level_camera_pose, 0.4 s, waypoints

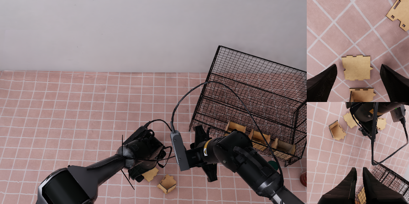R 121 745 230, -18 95 25, -25 -29 92, 12. L -15 914 237, -1 100 -3, 69 3 72, 76. Camera 939, 0 88 47, 100 -1 0
R530686308482595525475471592012 L496729309499600497569503572076

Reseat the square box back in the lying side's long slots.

R531685307482595526476470592011 L496727308499600500564501577077
